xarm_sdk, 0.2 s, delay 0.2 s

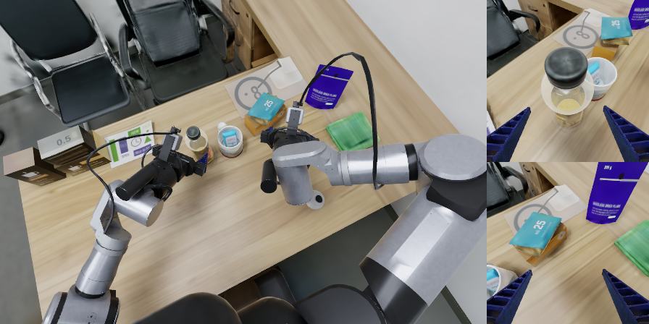R 420 -409 191, 63 -44 -64, -57 -82 0, 103. L 509 -108 167, 53 -62 -58, -76 -65 0, 103. Camera 164 -129 892, 30 -14 -94, -43 -90 -1
right.set_servo_cartesian([420.1, -408.6, 190.8, 179.8, -50.0, -34.9])
right.set_gripper_position(843)
left.set_servo_cartesian([509.3, -107.8, 167.1, -179.9, -54.8, -49.3])
left.set_gripper_position(847)

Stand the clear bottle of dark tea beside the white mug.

right.set_servo_cartesian([420.4, -408.6, 190.7, 179.8, -50.0, -34.9])
right.set_gripper_position(849)
left.set_servo_cartesian([476.3, -70.9, 193.7, -179.9, -54.8, -49.2])
left.set_gripper_position(850)
